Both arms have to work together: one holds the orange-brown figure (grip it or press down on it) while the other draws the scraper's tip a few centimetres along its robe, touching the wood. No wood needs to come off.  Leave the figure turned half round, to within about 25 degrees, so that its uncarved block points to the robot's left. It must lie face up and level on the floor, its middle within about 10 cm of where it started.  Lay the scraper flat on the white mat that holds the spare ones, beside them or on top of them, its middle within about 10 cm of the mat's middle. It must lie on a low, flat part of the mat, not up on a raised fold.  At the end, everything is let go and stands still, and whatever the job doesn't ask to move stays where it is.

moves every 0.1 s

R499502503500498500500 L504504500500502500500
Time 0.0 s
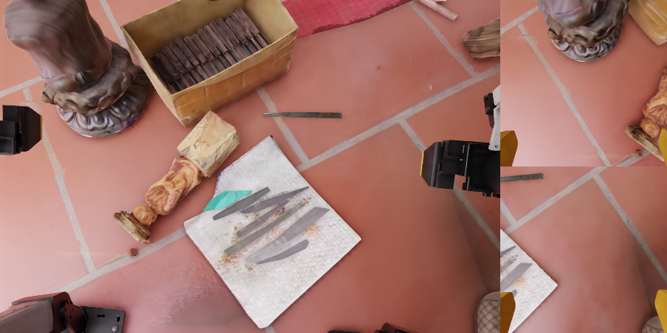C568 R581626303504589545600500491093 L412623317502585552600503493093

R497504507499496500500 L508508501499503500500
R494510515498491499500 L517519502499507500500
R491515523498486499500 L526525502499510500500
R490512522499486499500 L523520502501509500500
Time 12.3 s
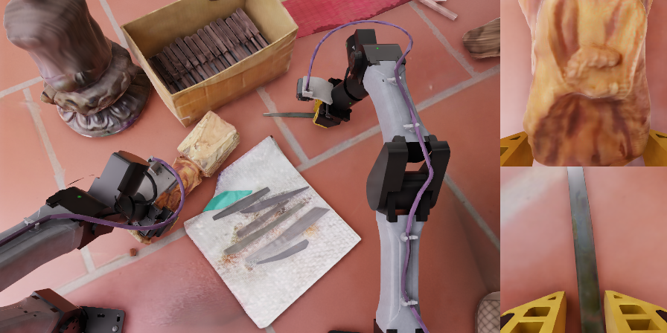C568 R543698363457590504512501599021 L456695304526591531577499436067

R501508495497500499492
R500508495497500499492
R500508495497500499493
R500508495497500499494
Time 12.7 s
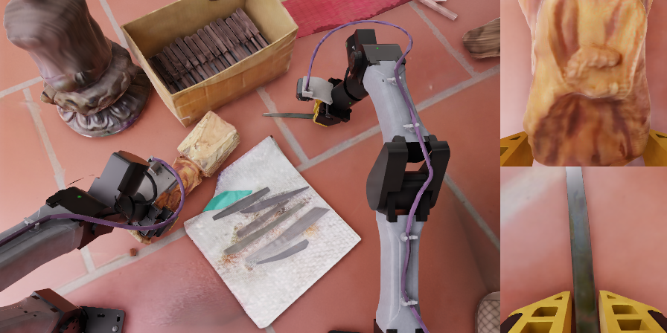C568 R543698363457590504512501599015 L456695304526591531577500436067

R501508495497500499495
R501508495497500499495
R500501495497500499506
R500495495497500499500
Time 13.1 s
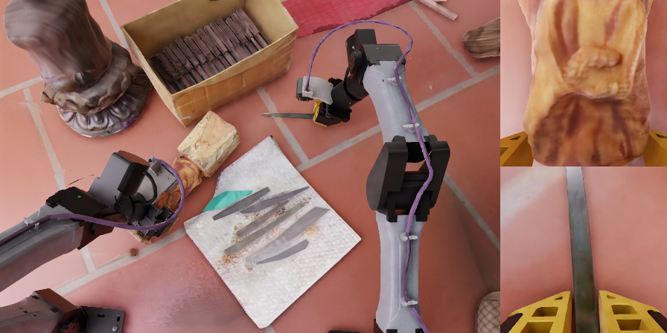C568 R543698363458590504512501599014 L456695304526591531577500436067

R501487493497500499500
R501479490
R502476490
R502473493
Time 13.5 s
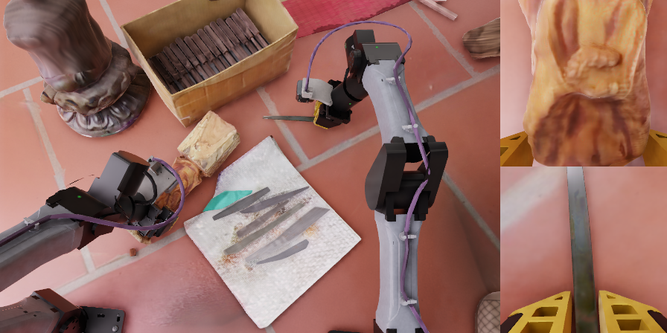C568 R543698361459591501512505599014 L456695304526591531577500436067

R502462489503501501500
R503451483504500501500
R503437479506501501500
R501423486511501502500
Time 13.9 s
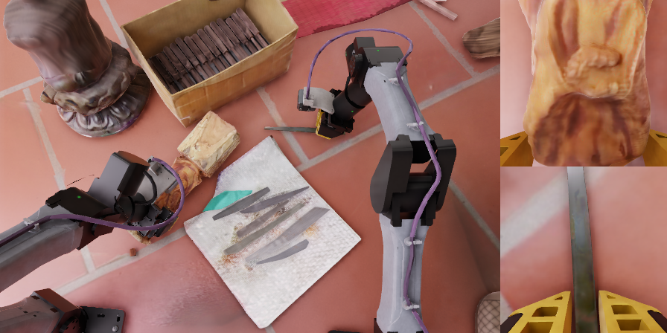C568 R544697352460591493512513598014 L456695304526591531577500436067

R499424497515501503500
R490418495515502502500
R482419486512504501500
R483433488509504501500
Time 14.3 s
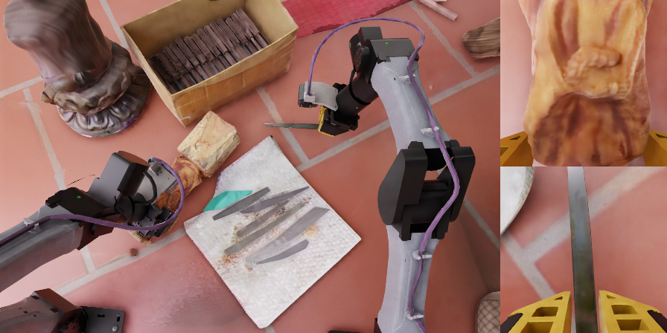C568 R541684348462592496512509599014 L456695304526591531577500436067

R475430479507506500500
R470429473506509499500
R478437478506508499500
R477437477507508499500
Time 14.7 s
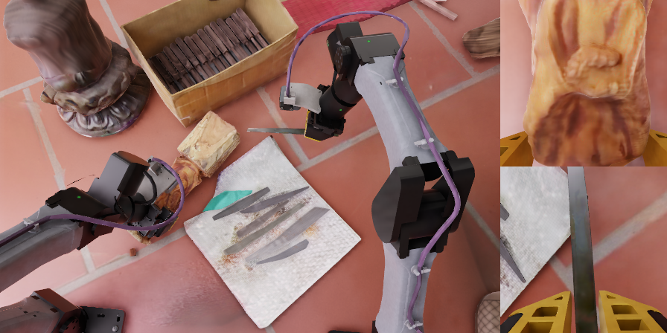C568 R532675340466594494515511598014 L456695304526591531577500436067

R480442478507510500500
R480445473506511499500
R485449479507510500500
R482450477508509500500
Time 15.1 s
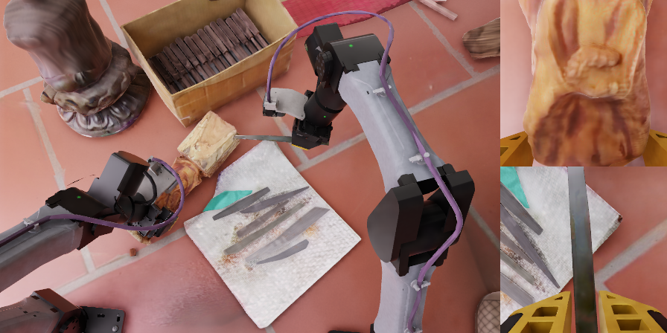C568 R525669333472596493521513597014 L456695304526591531577500436067

R481452474507510500500
R479454469507511499500
R483455476508510501500
R483458474509510501500
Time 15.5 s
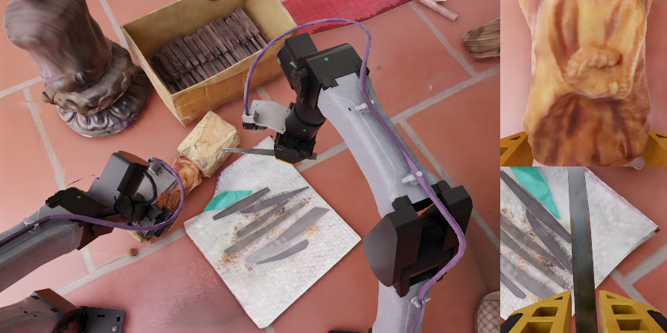C568 R518665323478597492526514595014 L456695304526591531577500436067

R485461473509512501500
R483464468509513500500
R483464478510511502500
R482468479511511503500
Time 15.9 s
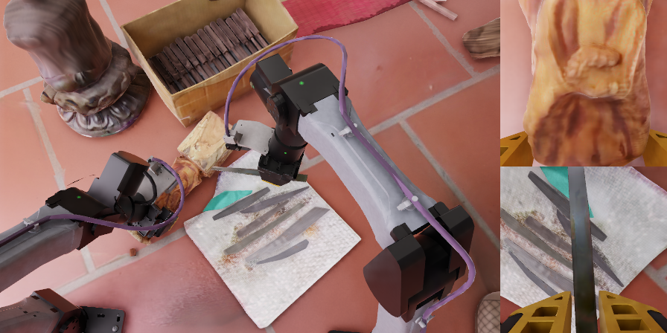C568 R512664312485598490533514593014 L456695304526591531577500436067

R483473479511513503500
R483477473511514502500
R482473482513511505500
R480476484514511506500
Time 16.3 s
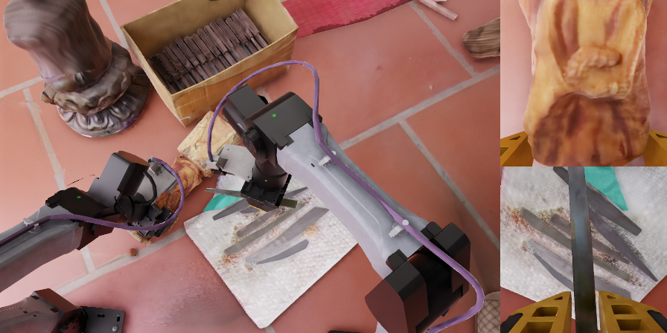C568 R507666300493599489540513591014 L456695304526591531577500436067

R480480485515513506500
R480485481514513505500
R471487484514512507500
R465487492514512508500
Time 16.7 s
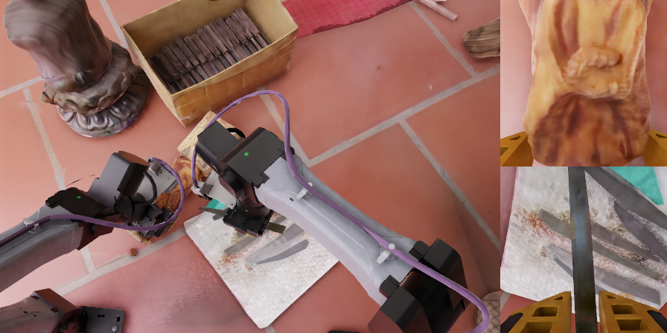C568 R502670290499600492546507588014 L456695304526591531577500436067

R471482504514511510500
R471482513512509511500
R471484519510507511500
R468485521509506511500
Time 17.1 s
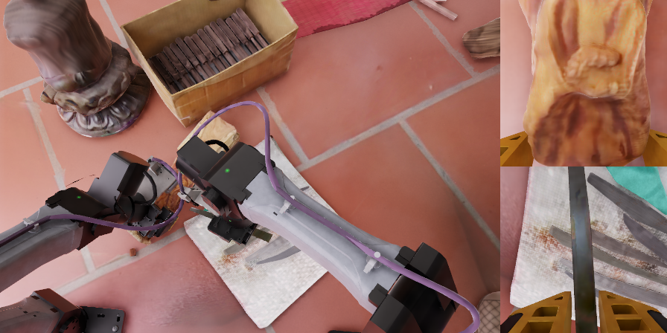C568 R497671289500600496551503586014 L456695304526591531577500436067

R470484520509504511500
R472483518509503511500
R474481517509503511500
R474481518509503511500
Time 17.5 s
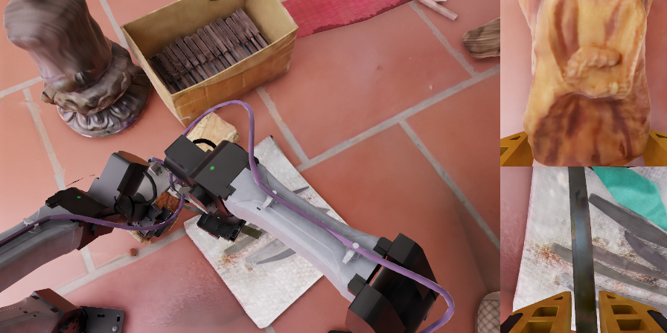C568 R492673291500600497552503586014 L456695304526591531577500436067

R475482517509503511500
R478481516509502511500
R479481515509502512500
R479482516508502512500
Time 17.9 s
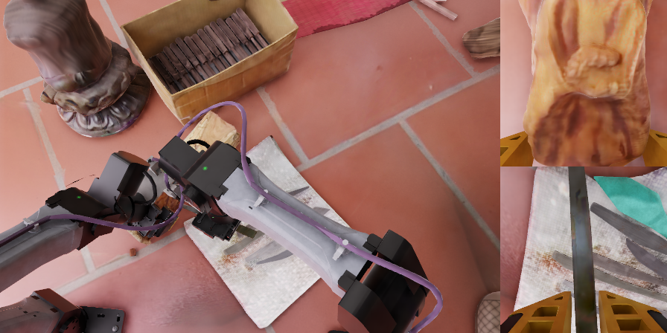C568 R491675292500600497552502585014 L456695304526591531577500436067

R479483516508502512500
R480483515508502511500
R480482514508502511500
R480480514508502512500
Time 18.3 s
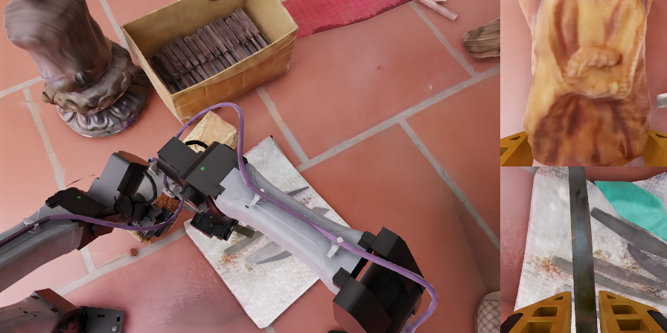C568 R490676292501600497552502585014 L456695304526591531577500436067

R481479514508502512500
R482478515508502512500
R483478514508502511500
R483478514508502511500
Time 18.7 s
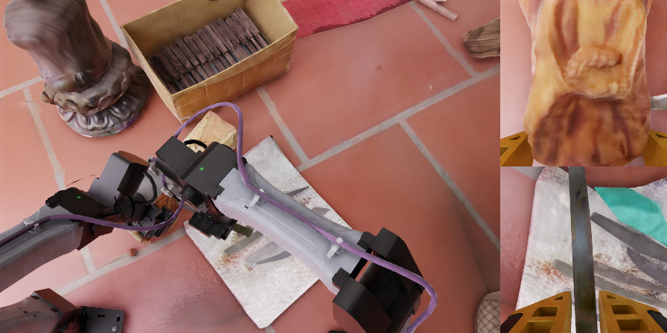C568 R489676292499600498552502585014 L456695304526591531577500436067

R485480512507502510500
R487482511506502509500
R488484510506501509500
R490486509506501508500
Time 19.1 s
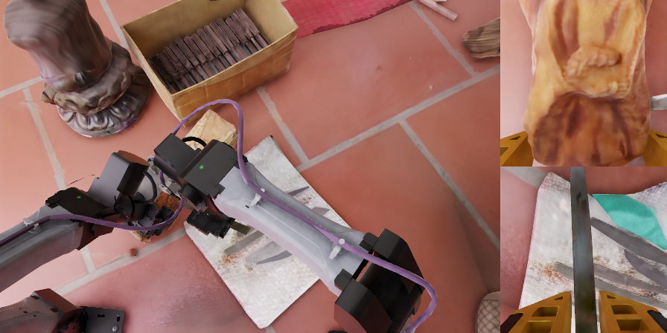C568 R488674293497600499553502585014 L455695305526591533577501436067

R491488508505501507500 L501500498
R492490507504501506500 L502500498
R494495505503501504500 L502500498
R495499504502500503500 L501500498
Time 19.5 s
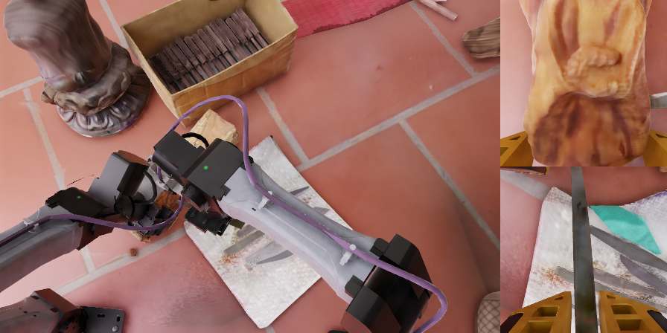C568 R486671294493600503553501585014 L455695305526591533577501436067

R496501502
R498502502 L501500498
R500503499 L501500498
R503503497 L501500498
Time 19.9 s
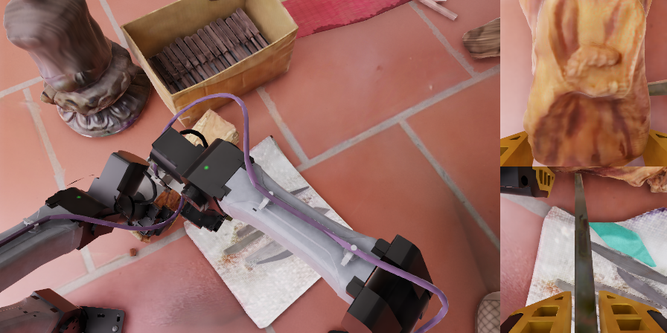C568 R483670297488599507553500585014 L455695305526591533577501436067

R508504494497499496500 L501500498
R509505493496500495500 L501500498
R509504493496500495500
R509504492496499495500
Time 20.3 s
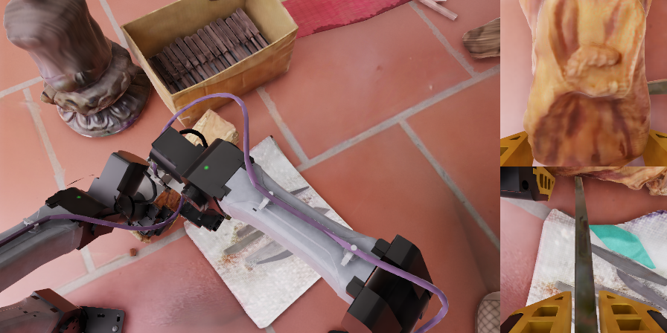C568 R483670297487599507553500585014 L456695305526591532577501436067

R504501496498499500500
R497498500501499504500
R497492501504499509500
R499487500507499513500
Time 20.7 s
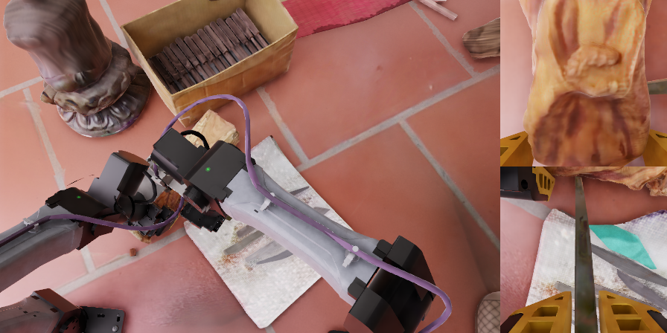C568 R484670297486599508553500585014 L456695305526591532577500436067

R502483499508499516500
R504481500509499516500
R498488505508499515500
R494496508507499512500
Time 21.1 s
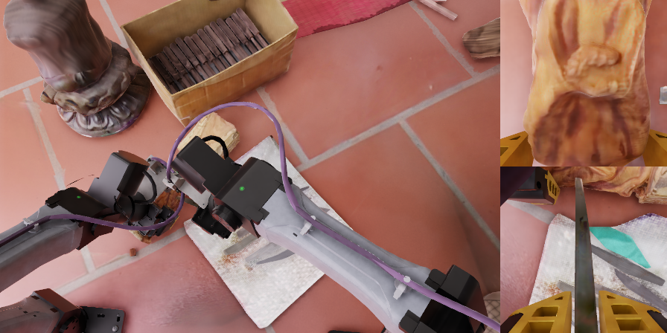C568 R486665295473595517554500584014 L456695304527591532577500436067

R490505508504498508500
R491509507502498505500
R492508506501498504500
R495510505
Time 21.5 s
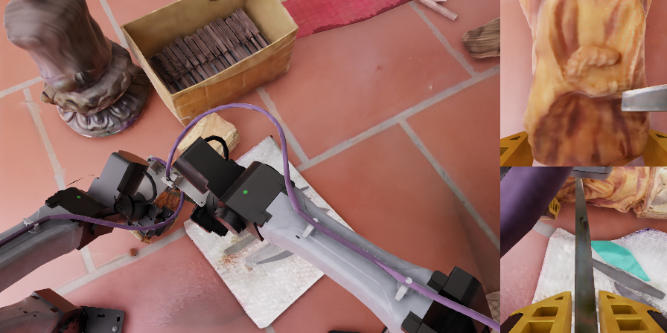C568 R483666297468593520554500584014 L456695304527591532577500436067

R498512503
R499512502
R500511502
R499509502
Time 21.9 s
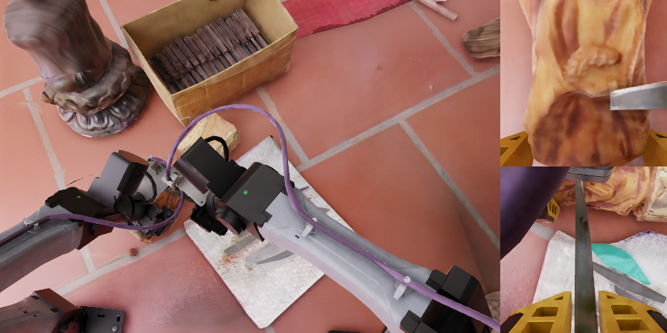C568 R483666298467592520554501584014 L456694304527591532577500436067

R500510501
R500510501
R500510501
R500508501
